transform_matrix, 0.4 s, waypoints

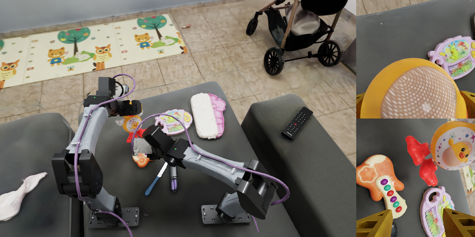R 259 78 178, 53 45 -72, 82 -7 57, 47. L 414 177 204, 49 -27 -83, -9 -96 26, 83. Camera -109 -17 935, 54 -3 -84, -3 -100 1
right matrix: -0.202 0.821 0.534 0.259 0.892 -0.070 0.446 0.078 0.403 0.567 -0.718 0.178; gripper: 0.047
left matrix: 0.866 -0.092 0.492 0.414 0.050 -0.962 -0.267 0.177 0.498 0.256 -0.828 0.204; gripper: 0.083

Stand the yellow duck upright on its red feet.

right matrix: 0.227 0.872 0.434 0.233 0.855 -0.392 0.340 0.075 0.467 0.294 -0.834 0.146; gripper: 0.046
left matrix: 0.734 -0.243 0.634 0.407 -0.039 -0.947 -0.318 0.218 0.678 0.209 -0.704 0.220; gripper: 0.042
